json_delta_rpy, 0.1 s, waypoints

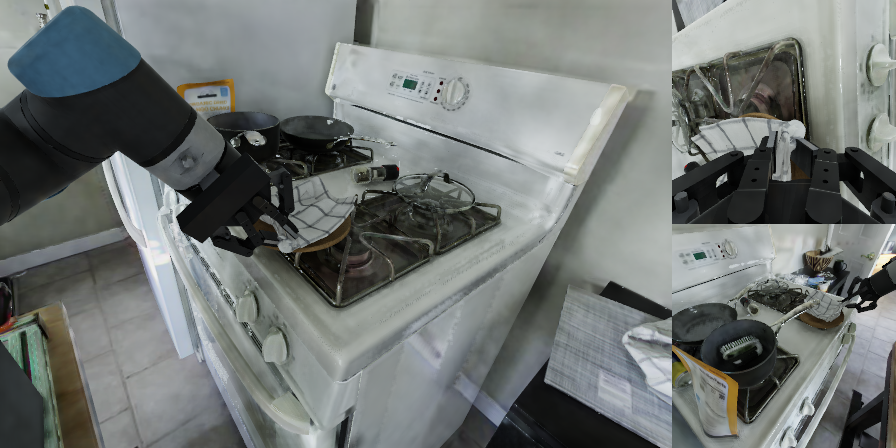R 402 -27 81, 61 -2 -79, -78 11 -61, 12. Camera 218 -366 341, 54 65 -53, 79 -61 6

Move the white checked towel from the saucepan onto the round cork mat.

{"arm": {"position": {"x": -7.0, "y": -1.0, "z": 10.0}, "rotation": {"roll": -0.2, "pitch": 0.6, "yaw": 0.0}, "grip": 0.63}}
